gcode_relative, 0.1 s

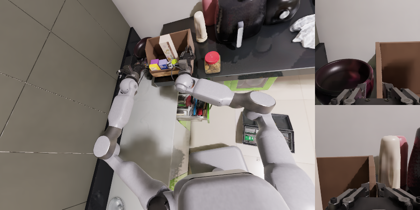R 812 -62 161, 95 -28 -14, -29 -96 -1, 11. L 850 255 170, 90 -24 -37, -26 -97 -1, 27. Camera 149 -43 848, 41 31 -86, -13 -91 -39

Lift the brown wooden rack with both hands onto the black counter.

T1 G91 G1 X0.0 Y0.0 Z0.0 A0.0 B0.0 C0.0 S0.0
T2 G91 G1 X-19.4 Y-0.7 Z-20.6 A-0.4 B-1.0 C0.0 S14.8
